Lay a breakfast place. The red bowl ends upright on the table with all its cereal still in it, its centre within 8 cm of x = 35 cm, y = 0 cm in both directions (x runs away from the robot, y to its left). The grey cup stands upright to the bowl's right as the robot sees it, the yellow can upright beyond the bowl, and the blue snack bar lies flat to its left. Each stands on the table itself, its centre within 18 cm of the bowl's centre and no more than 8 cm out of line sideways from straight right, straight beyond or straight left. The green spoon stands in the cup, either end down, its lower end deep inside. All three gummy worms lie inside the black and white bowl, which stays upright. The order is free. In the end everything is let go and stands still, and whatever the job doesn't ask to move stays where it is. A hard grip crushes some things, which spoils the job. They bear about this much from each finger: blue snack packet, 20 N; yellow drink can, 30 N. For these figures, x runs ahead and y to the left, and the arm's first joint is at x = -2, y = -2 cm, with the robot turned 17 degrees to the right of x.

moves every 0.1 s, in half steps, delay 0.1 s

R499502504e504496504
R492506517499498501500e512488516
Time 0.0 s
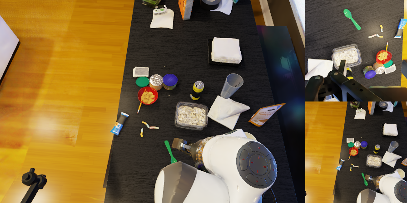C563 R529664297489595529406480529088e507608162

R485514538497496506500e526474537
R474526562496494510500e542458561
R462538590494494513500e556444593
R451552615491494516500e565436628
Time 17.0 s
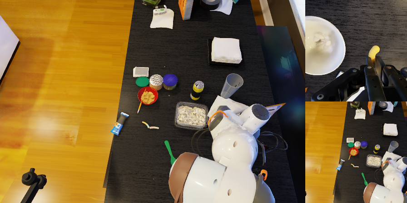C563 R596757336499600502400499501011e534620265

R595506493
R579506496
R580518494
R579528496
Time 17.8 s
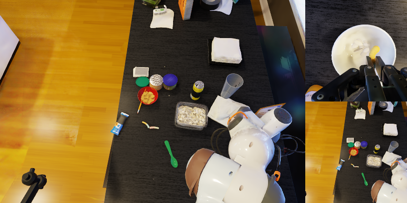C563 R619761332500600500400500500011e545629268

R508544509
R503540508
R506534508
R509528508
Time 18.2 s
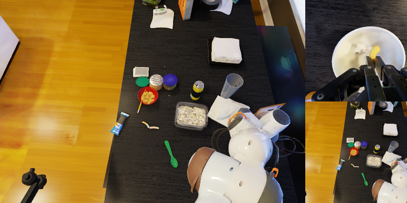C563 R619767332499600499400499499011e546633270

R512524508
R512524508
R512524508
R512520508
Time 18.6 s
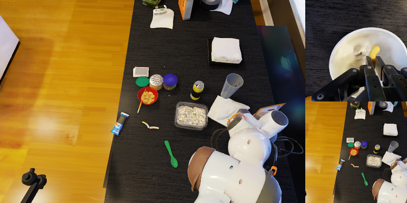C563 R619770332499600498400499499011e547635271

R512516508
R512510508
R512506508
R512504508
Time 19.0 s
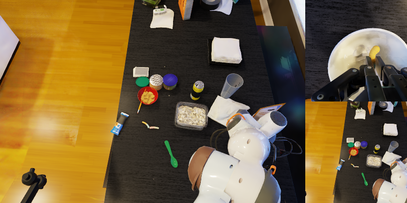C563 R619772333499600498400499499011e548637272

R510504507
R510504504
R506504503
R504502501
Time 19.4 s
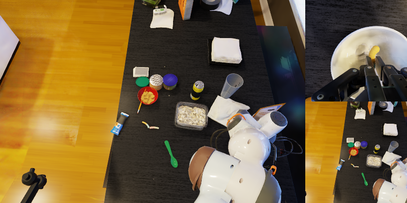C563 R620772333500600499400500499011e548637272

hold
hold
hold
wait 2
R499500499500500500529
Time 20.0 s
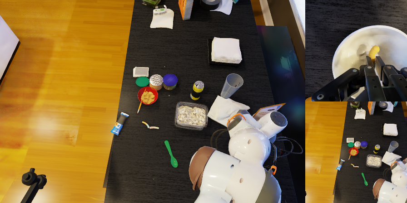C563 R621772334500600499400500499011e548637272

R499498499500500500529
R499498499500500500528
R499498499500500500520
R499458499500500500511
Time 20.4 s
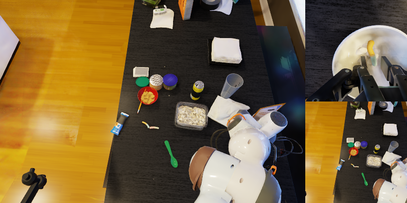C563 R621772334500600499400500499033e548637272

R499420499
R489390530511498499500
R475372555521496500500
R460386569523494502500
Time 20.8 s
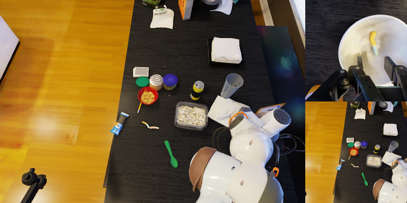C563 R622767336501600503400501499040e548635271

R449412572524494503500
R447436568523494502500
R459462546516496501500
R463468547517496499500
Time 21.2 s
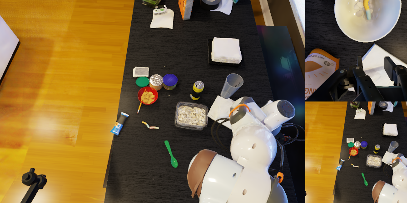C563 R619752350501599516400502496040e546628267

R465466554518496500500
R464460567521494500500
R469464553517496499500
R472460558518496500500
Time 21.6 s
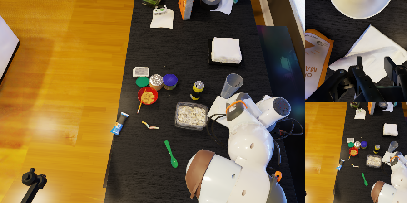C563 R614748360502597526400504494040e544628267

R472460564521496500500
R469456577524494500500
R475464558518496500500
R475466561516496501500
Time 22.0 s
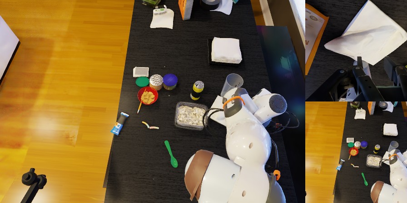C563 R610743371502593536400505492040e544628267

R475466567518496500500
R473464581520494499500
R479474565516496501500
R481478569510498501500
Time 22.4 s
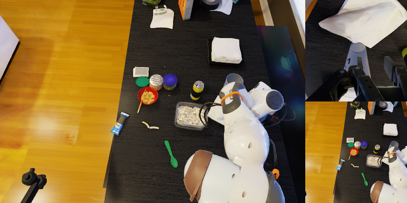C563 R606737380502590544401506491040e544628268

R481480575
R479478583
R477484573
R477490565
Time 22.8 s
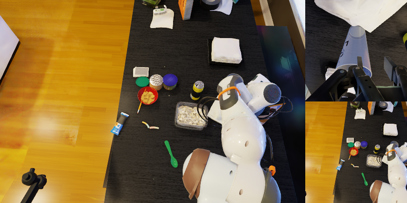C563 R604733389502587549401507490040e543630269

R483494552493500499500
R488496546492502500500
R489496539492502500500
R492498533492502500500
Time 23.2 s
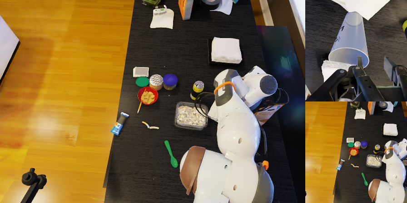C563 R601729399500586550401506490040e542634273

R493500526491502498500
R495502520491502498500
R492504517491502498500
R491504516490502499500
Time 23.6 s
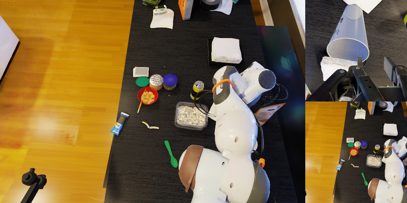C563 R600728403501586551401507490040e542637274

R492504515490502499500
R495504512490502499500
R497506506491502498500
R497508500491502498500
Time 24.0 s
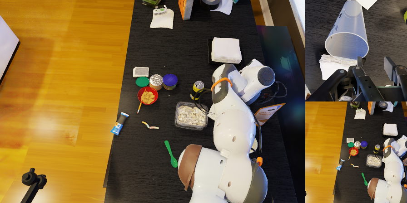C563 R599727405500586550401506489040e542639275

R497510497490502499500
R496510496490502499500
R496508496490502499500
R496506499493502499500
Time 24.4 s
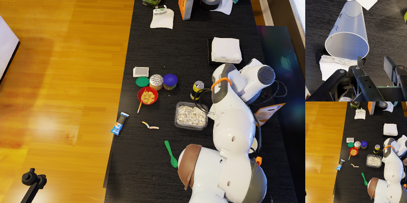C563 R599727406500587550401506489040e542639276

R497504500
hold
hold
hold
